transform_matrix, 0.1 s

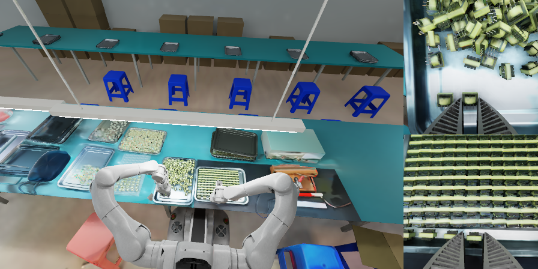R 414 -112 34, 31 1 -95, 1 -100 0, 31. L 414 256 16, 0 -1 -100, 1 -100 1, 23. Camera -93 -12 1260, 68 3 -74, 7 -100 3
right matrix: 0.952 0.008 0.305 0.414 0.007 -1.000 0.007 -0.112 0.305 -0.005 -0.952 0.034; gripper: 0.031
left matrix: 1.000 0.009 -0.003 0.414 0.009 -1.000 -0.005 0.256 -0.003 0.005 -1.000 0.016; gripper: 0.023

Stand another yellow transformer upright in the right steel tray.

right matrix: 0.952 0.007 0.306 0.414 0.005 -1.000 0.007 -0.112 0.306 -0.006 -0.952 0.036; gripper: 0.038
left matrix: 1.000 0.008 -0.004 0.413 0.008 -1.000 -0.006 0.255 -0.004 0.006 -1.000 0.017; gripper: 0.017
